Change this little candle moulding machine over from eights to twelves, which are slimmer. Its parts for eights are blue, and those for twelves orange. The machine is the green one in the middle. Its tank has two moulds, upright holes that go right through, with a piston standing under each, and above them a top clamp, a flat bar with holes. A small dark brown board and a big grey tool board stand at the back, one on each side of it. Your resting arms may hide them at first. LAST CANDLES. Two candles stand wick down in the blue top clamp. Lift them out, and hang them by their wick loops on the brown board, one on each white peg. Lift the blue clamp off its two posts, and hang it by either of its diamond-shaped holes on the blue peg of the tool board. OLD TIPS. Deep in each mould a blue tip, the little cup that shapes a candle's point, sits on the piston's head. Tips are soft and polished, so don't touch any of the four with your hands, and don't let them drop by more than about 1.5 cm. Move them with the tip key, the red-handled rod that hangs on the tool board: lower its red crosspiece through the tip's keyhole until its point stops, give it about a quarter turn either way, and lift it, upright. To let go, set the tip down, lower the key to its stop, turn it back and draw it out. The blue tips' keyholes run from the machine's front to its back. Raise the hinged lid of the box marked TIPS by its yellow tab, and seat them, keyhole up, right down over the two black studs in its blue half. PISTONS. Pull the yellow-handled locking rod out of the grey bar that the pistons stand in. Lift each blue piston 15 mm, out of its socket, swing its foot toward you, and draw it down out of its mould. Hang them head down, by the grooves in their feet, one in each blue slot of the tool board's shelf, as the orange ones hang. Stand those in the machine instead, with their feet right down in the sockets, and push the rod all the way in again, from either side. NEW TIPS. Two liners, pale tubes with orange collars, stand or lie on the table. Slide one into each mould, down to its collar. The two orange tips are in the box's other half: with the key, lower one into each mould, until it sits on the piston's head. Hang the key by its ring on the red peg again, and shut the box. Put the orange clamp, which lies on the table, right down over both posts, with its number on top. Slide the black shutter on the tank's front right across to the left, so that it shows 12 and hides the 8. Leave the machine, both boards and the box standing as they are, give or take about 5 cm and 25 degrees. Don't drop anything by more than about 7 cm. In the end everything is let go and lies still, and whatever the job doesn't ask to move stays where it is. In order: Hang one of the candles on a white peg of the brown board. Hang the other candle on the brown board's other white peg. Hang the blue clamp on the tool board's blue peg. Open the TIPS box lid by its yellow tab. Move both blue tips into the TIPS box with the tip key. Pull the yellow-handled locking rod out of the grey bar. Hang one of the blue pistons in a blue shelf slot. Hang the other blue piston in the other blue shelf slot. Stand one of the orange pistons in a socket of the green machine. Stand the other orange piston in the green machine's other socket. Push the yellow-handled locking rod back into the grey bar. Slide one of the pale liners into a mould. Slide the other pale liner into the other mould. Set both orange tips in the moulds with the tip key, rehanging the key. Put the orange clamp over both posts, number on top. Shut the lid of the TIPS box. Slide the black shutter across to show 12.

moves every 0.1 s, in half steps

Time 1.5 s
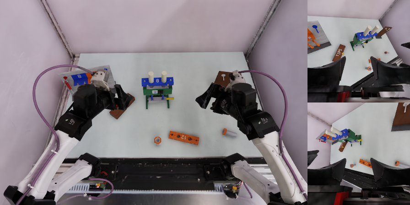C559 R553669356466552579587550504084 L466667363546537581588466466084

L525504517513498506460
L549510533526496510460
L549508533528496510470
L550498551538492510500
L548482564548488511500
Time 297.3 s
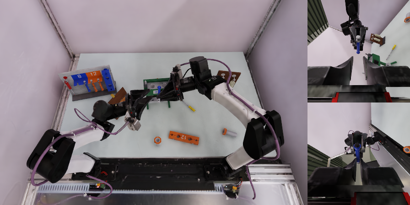C559 R503662356404525490527593476011 L496665362596479521526593475033

R502490490497492505490
R501496494
hold
hold
R500504500
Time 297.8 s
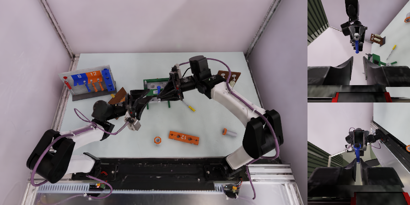C559 R503661355404523487526594476011 L496665362596479521526593475033

R500504500
hold
hold
L512496502
L525494506
L534492509500502498500
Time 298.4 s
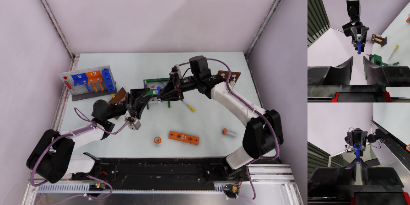C559 R503661355404523486526593475011 L497663362595478520527593476033

L538502512
L529516516492498501500
L524514515494496501500
L520510513496494501500
L522510513496496503500
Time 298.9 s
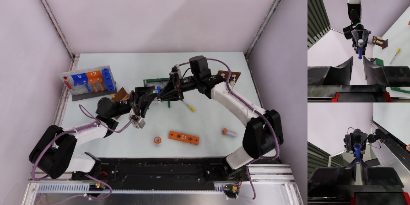C559 R503661355404523486526593475011 L502661363595476518528593477033

L524514515494496503500
L525516517494496503500
L527520516492496503500
L522518513492496503500
L516518512494496503500
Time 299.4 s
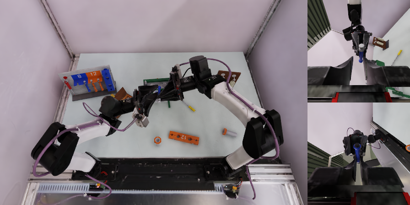C559 R504661355404524487526593475011 L505660363595476518528593477033

L510520511495494505500
L508522511495496505500
L507522509493496505500
L509520507494496503500
L507518507494498503500
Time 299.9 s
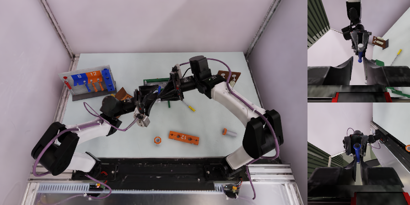C559 R504661355404524487526593476011 L506661364595477519527593476033

L505514505
L501508504
hold
hold
hold
hold
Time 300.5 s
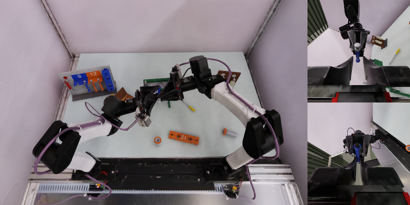C559 R504661355404524487526593476011 L506663365596478520526593475033

L500498500500500500468
L500498500500500500468
L500498500500500500479
L500498500500500500492
L500498500500500500492
L500498500500500500492
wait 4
R502500500500500500516
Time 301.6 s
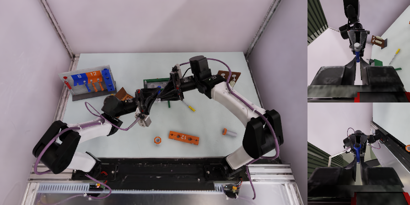C559 R504661355404524487526593475011 L506663365596479520526593475010

R502500500500500500516
R500500500500500500515
R500500498 L498496498
L498496498
L498496498
L498496498
R518498501 L498496498
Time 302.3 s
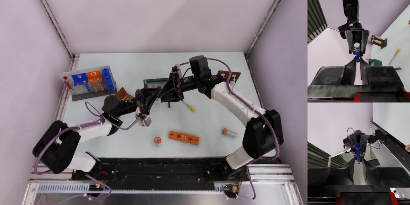C559 R504661355404524487526593476026 L507663365596479520526593474010

R537494503 L498496498
R553488504 L497496496
R565480502 L499496496
R545472493 L477502495499496496492
R526470486501492506500 L454508493495494495492
